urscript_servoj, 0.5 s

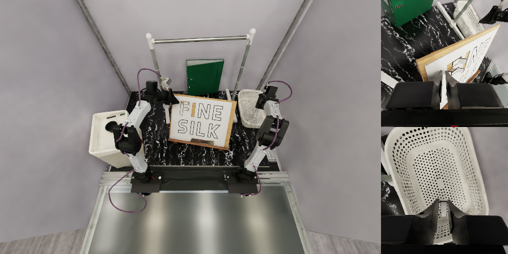R joints -21 114 92 -25 0 -1, 483 -490 140, 65 -24 -72, -34 -94 1, 16. L joints -11 103 92 -24 42 -7, 444 106 253, 48 -77 -43, -59 -64 48, 4. Camera -175 0 959, 51 2 -86, 0 -100 -2
servoj([-0.3583, 1.9813, 1.6036, -0.4348, -0.0066, -0.0127]) # right
rq_move(205) # right
servoj([-0.1847, 1.8045, 1.6067, -0.4190, 0.7258, -0.1270]) # left
rq_move(244) # left

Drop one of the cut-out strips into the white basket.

servoj([-0.3560, 1.9878, 1.5955, -0.4200, -0.0118, -0.0174]) # right
rq_move(212) # right
servoj([-0.1832, 1.7878, 1.5910, -0.4305, 0.6908, -0.1181]) # left
rq_move(242) # left
